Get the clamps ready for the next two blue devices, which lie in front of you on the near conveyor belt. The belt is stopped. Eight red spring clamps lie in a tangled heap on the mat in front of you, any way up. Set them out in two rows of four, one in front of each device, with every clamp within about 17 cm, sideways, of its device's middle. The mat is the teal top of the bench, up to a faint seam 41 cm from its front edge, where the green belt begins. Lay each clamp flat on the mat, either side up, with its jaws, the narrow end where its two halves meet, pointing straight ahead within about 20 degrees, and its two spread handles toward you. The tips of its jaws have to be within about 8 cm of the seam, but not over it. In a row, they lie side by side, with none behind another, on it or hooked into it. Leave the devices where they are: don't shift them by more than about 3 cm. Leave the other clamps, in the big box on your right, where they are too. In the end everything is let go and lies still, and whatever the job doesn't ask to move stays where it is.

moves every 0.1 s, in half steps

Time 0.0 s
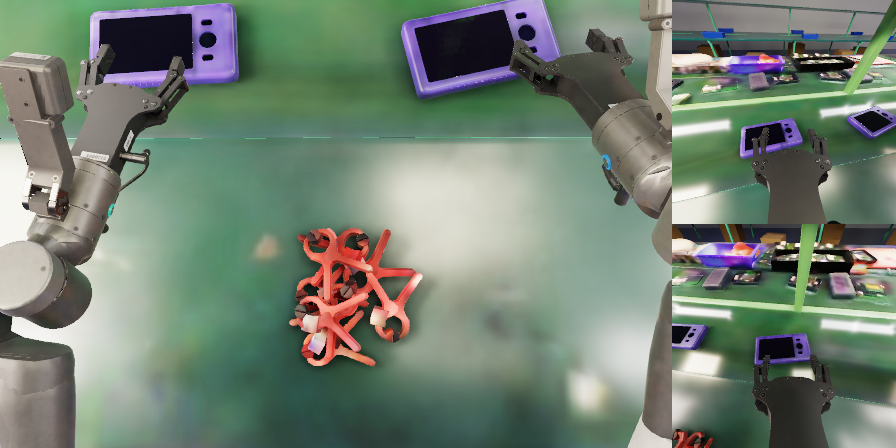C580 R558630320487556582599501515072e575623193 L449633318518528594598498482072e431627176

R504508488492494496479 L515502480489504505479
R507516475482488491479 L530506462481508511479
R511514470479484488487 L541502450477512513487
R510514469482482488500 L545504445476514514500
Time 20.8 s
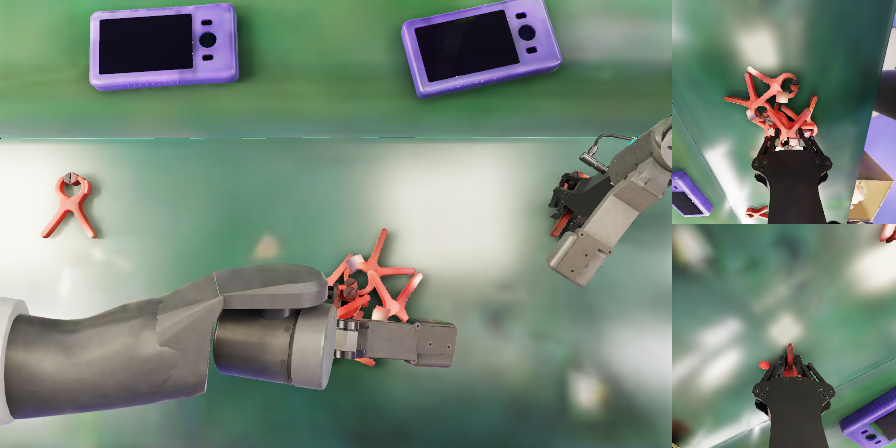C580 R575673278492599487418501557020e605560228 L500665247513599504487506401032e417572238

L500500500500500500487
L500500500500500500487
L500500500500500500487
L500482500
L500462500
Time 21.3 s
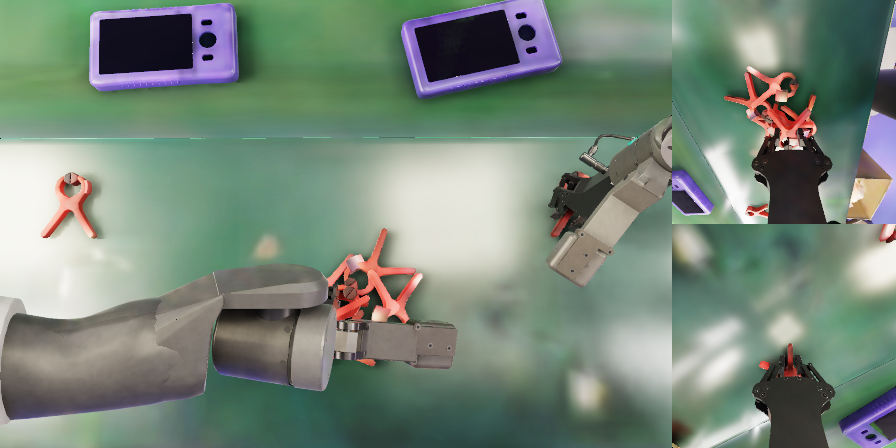C580 R575673278492599487418501557020e605560228 L499664246512599504487506401032e417569238

L488432511502508499490
L475414520503514501490e481392504
L463424531505524504490e487376499
L457440532506532505490
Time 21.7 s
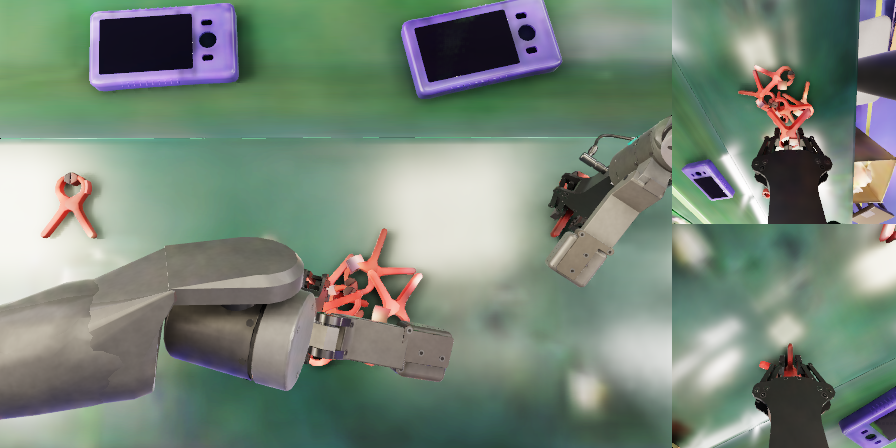C580 R575673278492599487418501557020e605560228 L495649249512599503473506404032e414553239

L469470522505518504490
L488490511
hold
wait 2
R499476503 L479498512501512502490
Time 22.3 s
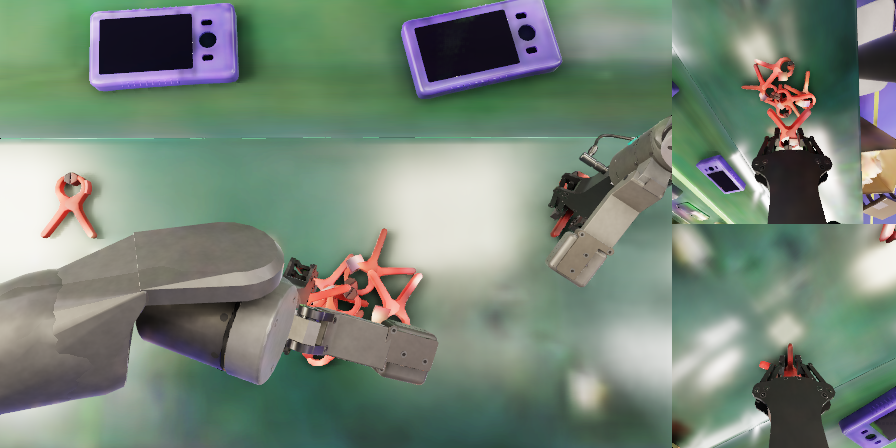C580 R575672278492599487418501557020e605559228 L492647251511599504466507406031e413546237

R501452504 L459500521501524504490
R477444499503500501532 L441500534502528506490
R455450487504500499532 L436498537503532505490
R439462479504500499521 L436500537502532506490
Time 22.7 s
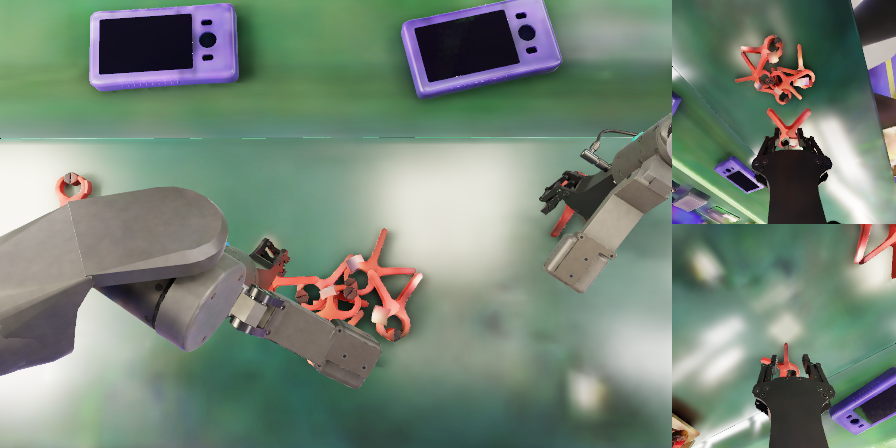C580 R570663276494599488418501557048e607554226 L481647257509600503445507417031e409539234

R439470479504502499505 L436502537502530506490
R439476474504502499500 L436506537501530504490e470504482
R439476474504500499500 L436510534501530504490e466514482
R439478474503500498500 L441516531499530503490
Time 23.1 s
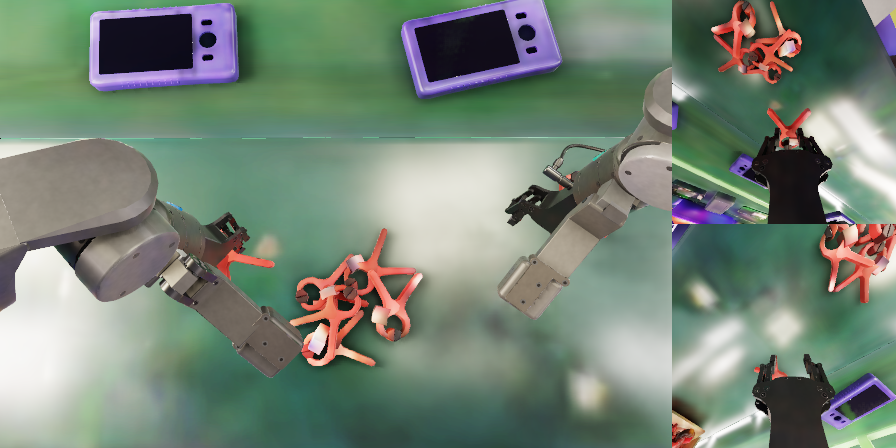C580 R558658271495600492419501559051e607551226 L469648264507600502426506433031e405539231

R437480475505502497500 L440518529499530503490
R436480474506500498500 L437520532499530506490
R436482474504500499500 L438518533499530506490e475532488
R437484475504500499500 L441518534501530504490e472540488
